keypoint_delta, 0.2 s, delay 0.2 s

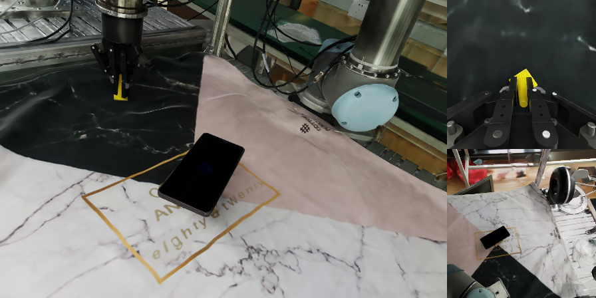R -145 349 600, 1 100 0, -94 1 34, 15. Camera 370, 13 60 79, 98 -22 0

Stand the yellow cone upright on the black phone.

R499498499486499507513499498
